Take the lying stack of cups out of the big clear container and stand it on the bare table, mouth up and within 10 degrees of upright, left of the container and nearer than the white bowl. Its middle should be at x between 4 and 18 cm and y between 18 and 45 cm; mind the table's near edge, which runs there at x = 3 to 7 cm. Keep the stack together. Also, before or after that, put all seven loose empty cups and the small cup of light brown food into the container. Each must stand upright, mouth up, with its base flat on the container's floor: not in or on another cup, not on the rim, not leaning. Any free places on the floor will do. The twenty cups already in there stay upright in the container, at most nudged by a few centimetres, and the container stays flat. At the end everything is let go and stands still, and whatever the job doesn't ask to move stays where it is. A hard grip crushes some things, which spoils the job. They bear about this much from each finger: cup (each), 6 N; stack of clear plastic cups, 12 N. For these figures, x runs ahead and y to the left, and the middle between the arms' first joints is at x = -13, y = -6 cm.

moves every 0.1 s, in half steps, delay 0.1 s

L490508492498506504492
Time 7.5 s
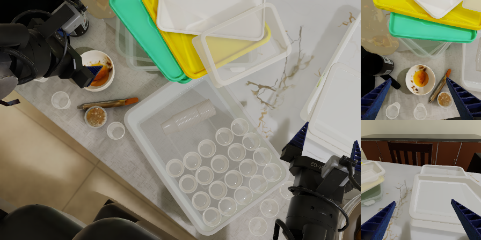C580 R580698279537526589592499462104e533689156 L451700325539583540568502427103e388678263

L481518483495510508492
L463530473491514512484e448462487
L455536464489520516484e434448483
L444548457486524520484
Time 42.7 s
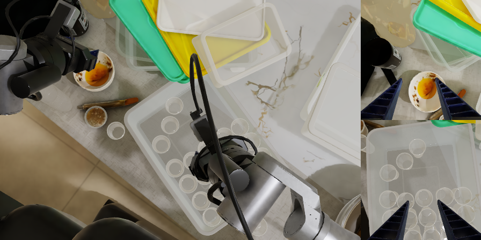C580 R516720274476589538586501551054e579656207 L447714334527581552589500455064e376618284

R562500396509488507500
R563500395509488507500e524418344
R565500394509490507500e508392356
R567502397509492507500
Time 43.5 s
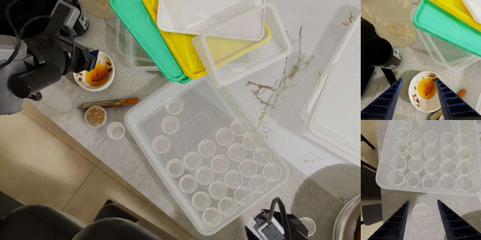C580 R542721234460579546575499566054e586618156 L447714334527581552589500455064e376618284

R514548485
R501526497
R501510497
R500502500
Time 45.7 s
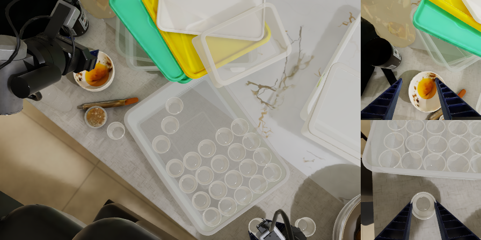C580 R545734228459579546575500566041e586625155 L447714334527581552589500455064e376618284

R500420504
R499418505502498499509
R499424505
R498458504
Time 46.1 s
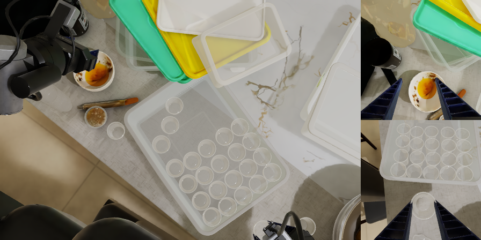C580 R545719228459579546576501566041e584612155 L447714334527581552589500455064e376618284

R499488503
hold
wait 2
R495498519500502500500
R491498536500506500500
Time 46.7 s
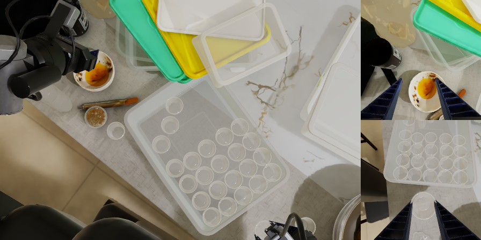C580 R545716229460579546576500565041e584608155 L447714334527581552589500455063e376618284

R480496561502506499500
R475498575502508499500
R470494602503510501500
R465496614502514499500
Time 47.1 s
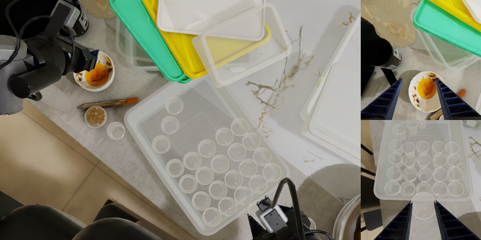C580 R541716242463579548580501560041e587621160 L447714334527581552589500455063e376618284

R468494622503514498500
R467494620503514501500
R469494621502516499500
R468496619502516499500
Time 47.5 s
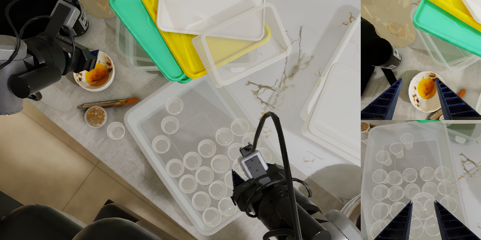C580 R535716263468579552586501552041e589643174 L447714334527581552589500455063e376618284

R468500614502514499500
R470504611502514499500e453558605
R478532585500512500500e454554571
R486558559500510500500
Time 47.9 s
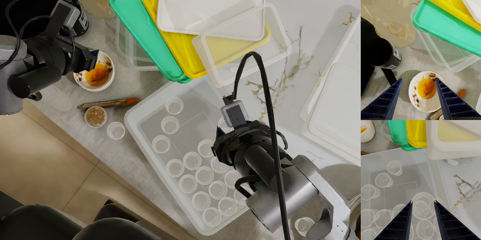C580 R527716287474579556591500542041e582658197 L447714334527581552589500455063e376618284

R496572525
R498568504
R503558498
R502546499
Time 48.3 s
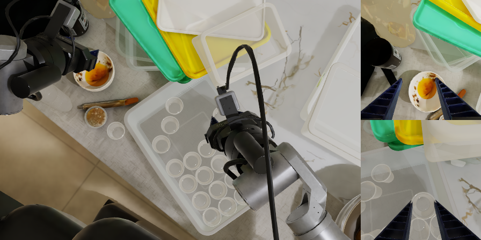C580 R526730295476579557592500538041e575666201 L447714334527581552589500455063e376618284

R502528499
R501518497
R500508500500500500514
R500504500500500500508
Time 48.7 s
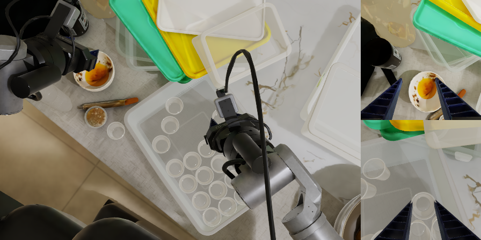C580 R526735295476579557592500538044e574668201 L447714334527581552589500455063e376618284

hold
hold
hold
hold
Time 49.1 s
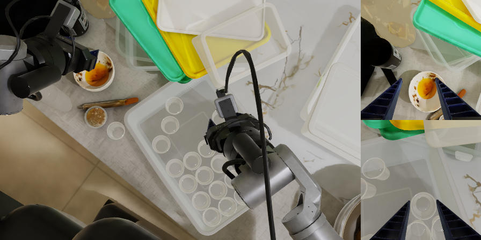C580 R526735295476579557592500538050e574668201 L447714334527581552589500455063e376618284

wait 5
R500480500
R500462500
R508434493499496498506
R515422482498494497506
R538440454494482490500
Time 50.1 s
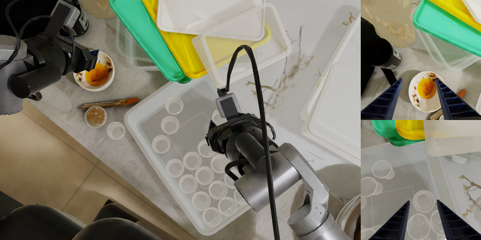C580 R527726293476580555592500540053e577663200 L447714334527581552589500455063e376618284

R556468422486470485500
R571486411483468480500
R571492411483468480500
R569496408483468480500e525454448
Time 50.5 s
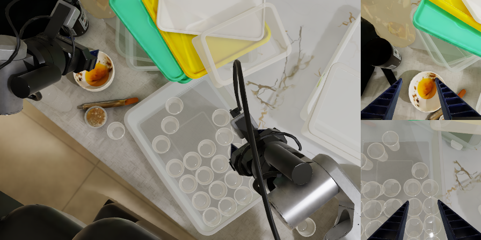C580 R538721277475588541581495559055e586651193 L447714334527581552589500455063e376618284

R569498408483468480500e519458449
R566498407483468482500
R570498407483468482500
R569500405482468481500
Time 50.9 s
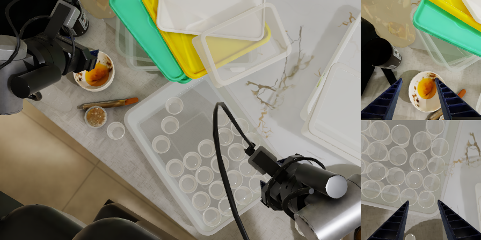C580 R551720259480594526564493576055e589642184 L447714334527581552589500455063e376618284

R568500404482468481500
R566502403483468482500
R568504404482468481500
R552524423485476486500
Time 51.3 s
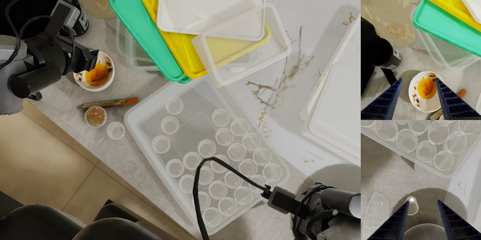C580 R568721237491599508539496592055e591631174 L447714334527581552589500455063e376618284

R536544444489484490500
R517548466495492496500
R506542487
R501522497
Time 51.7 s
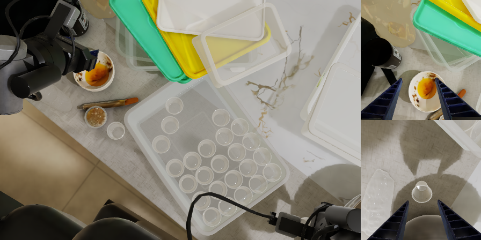C580 R575729228497600502529499596055e590630170 L447714334527581552589500455063e376618284

R499506498
hold
hold
R499516498499500498495
R499534498499500498495
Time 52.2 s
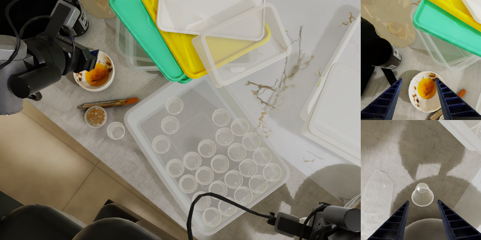C580 R575731228497600502529499596054e590632170 L447714334527581552589500455063e376618284

R497534495498500501495
R500524496
R499512498500500500495
R499504498498500501495
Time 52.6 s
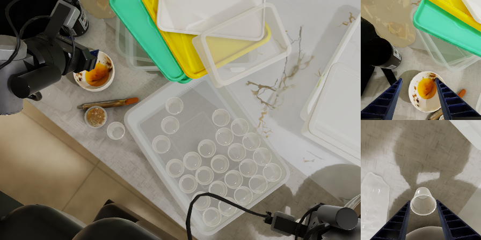C580 R575737227497600501529500596048e590635171 L447714334527581552589500455063e376618284

R500500500500502500495
R500500500500502500495
R498500501500500500495
R500500500500500500495
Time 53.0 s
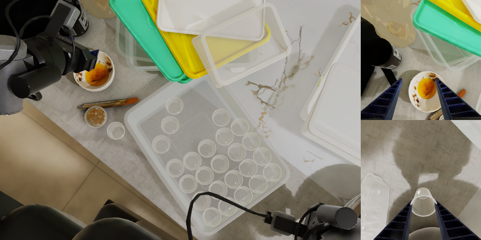C580 R575737227497600501529500596042e590636171 L447714334527581552589500455063e376618284

hold
hold
hold
R500484500500500500509
R500468500
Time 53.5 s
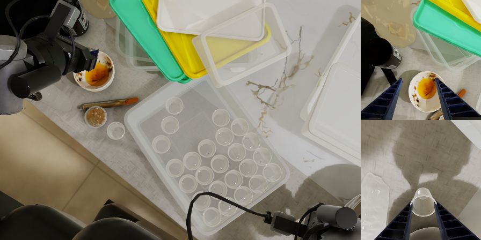C580 R575737227497600501529500596040e590635171 L447714334527581552589500455063e376618284

R502438503
R500418504
R501418506
R501426506
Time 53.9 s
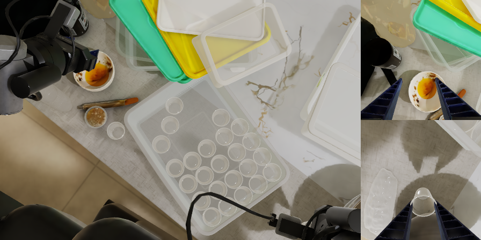C580 R574724226496600500530501596040e590628169 L447714334527581552589500455063e376618284

R502458503
R503486505
hold
hold
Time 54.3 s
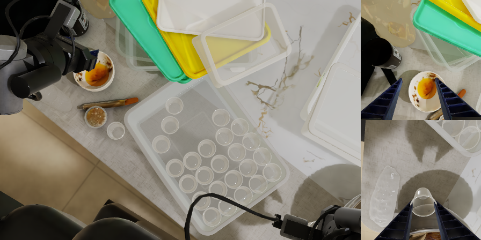C580 R575717227497600501529500596040e590623169 L447714334527581552589500455063e376618284

hold
R484498512500502500500
R469498523500506500500
R446500539500510500500
R434500549500512500500
R412498564503514501500
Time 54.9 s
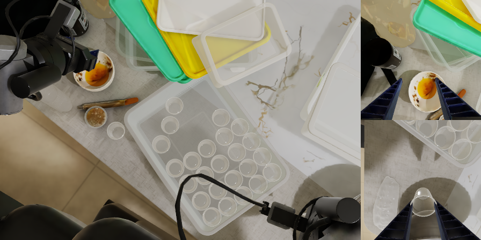C580 R567716232497600500536501593040e591630177 L447714334527581552589500455063e376618284

R401498573502518499500
R393498575500516500500
R398498575500518500500
R399498576502520499500
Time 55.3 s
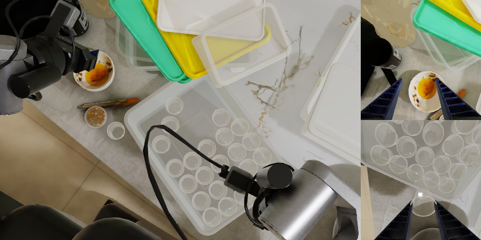C580 R545716247497600501548501588040e586642200 L447714334527581552589500455063e376618284

R399500576502520499500
R398500575500518500500e431496611
R400500574500520500500e425480605
R405500575501520497500
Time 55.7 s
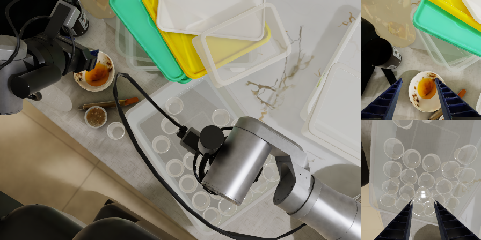C580 R523716263497600502561500579040e572647224 L447714334527581552589500455063e376618284

R403502572500520500500
R426530556500516500500
R448558542499512498500e440506536
R476570519499508498500e465508516
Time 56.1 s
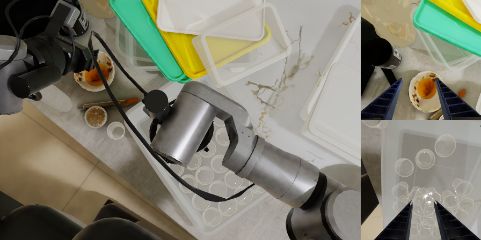C580 R505720276497600503570501571040e556648238 L447714334527581552589500455063e376618284

R497568507
R504558500
R501546497
R500530500
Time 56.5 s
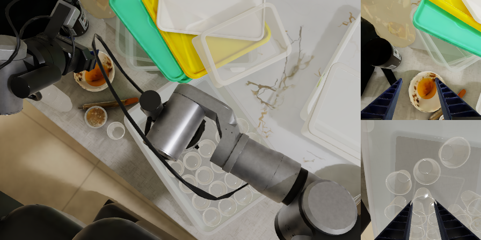C580 R503732278497600503572500569040e552651239 L447714334527581552589500455063e376618284

R499518498
R500508500500500500514
R500504500500500500509
hold
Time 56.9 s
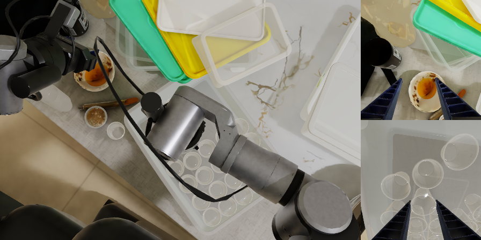C580 R503735277497600502572500569046e551652239 L447714334527581552589500455063e376618284

hold
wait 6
R500480500 L505502488498506504492
R500458500 L508504474495512508492
R509430499503502501500 L515504459493522511500
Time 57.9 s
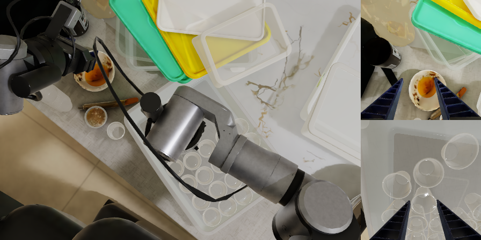C580 R503734277498600502572500570050e552651239 L447714332526582551588501452058e376618284

R518414494504504502500 L519506449489528513500
R555428479509512504500 L524508442489534516500
R588446464514520508500 L524508435487538517500
R605466449515524510500 L525508432485538518500
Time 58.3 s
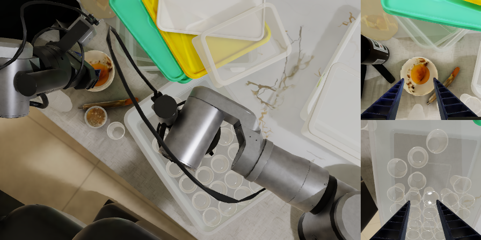C580 R512719274496600507577499564050e563645233 L450716321526589538574507433056e378620286

R603474450515526510500 L524508435488538519500
R605478449515526510500 L527508435487540517500
R608476450517526509500 L526508434485540518500
R607478448517526509500 L525506436488538519500
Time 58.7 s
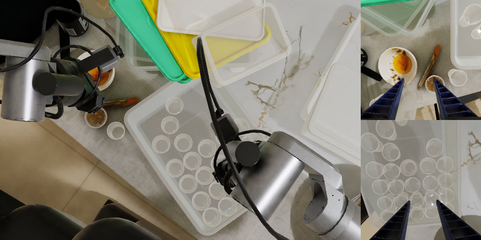C580 R535714264492598520588498547050e583640208 L454718307521595521550508414056e381626290

R608478450517526509500 L526506434488540519500
R594480454514522508500 L526510431485540518500
R581482461510520506500 L525514432485540518500
R560488471508516505500 L520532444490534515500
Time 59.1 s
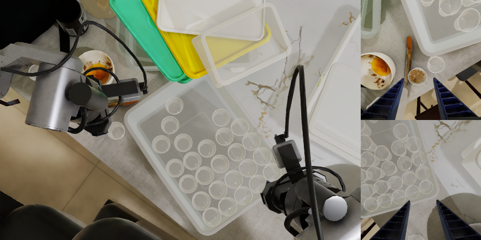C580 R556709255490594533595499531050e591629180 L459720293511599506522504403056e391637296

R545492478507512503500 L517546455492526514500e552568509
R521496488503506501500 L507548473493514509500
R505498497 L503544489
L497526495
